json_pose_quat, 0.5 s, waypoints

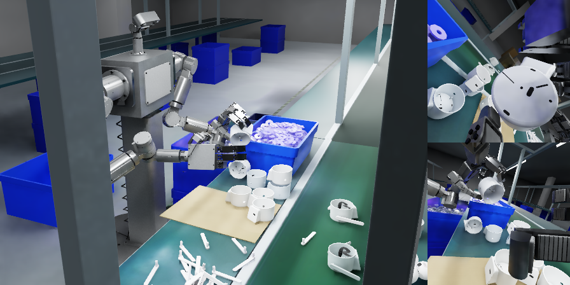R 406 -111 261, 8 99 -7, -90 10 42, 124, tips -60 -28 152, -102 -169 146, -78 -189 142, -6 -90 64. L 414 113 253, 63 -34 -69, 58 -39 72, 85, tips -57 68 138, -84 174 130, -52 181 130, -11 105 33. Camera 939 -1681 887, -32 88 -34, 94 34 0
{"right": {"position": [0.406, -0.111, 0.261], "rotation": [0.389, -0.370, 0.631, 0.560], "gripper": 0.124, "thumb": [-0.060, -0.028, 0.152], "index": [-0.102, -0.169, 0.146], "middle": [-0.078, -0.189, 0.142], "ring": [-0.006, -0.090, 0.064]}, "left": {"position": [0.414, 0.113, 0.253], "rotation": [0.330, 0.806, 0.444, 0.211], "gripper": 0.085, "thumb": [-0.057, 0.068, 0.138], "index": [-0.084, 0.174, 0.130], "middle": [-0.052, 0.181, 0.130], "ring": [-0.011, 0.105, 0.033]}}

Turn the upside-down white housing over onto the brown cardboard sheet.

{"right": {"position": [0.421, -0.009, 0.282], "rotation": [0.274, -0.507, 0.486, 0.658]}, "left": {"position": [0.396, 0.092, 0.286], "rotation": [0.491, 0.732, 0.442, 0.167], "gripper": 0.032, "thumb": [-0.057, 0.067, 0.139], "ring": [-0.011, 0.105, 0.032]}}
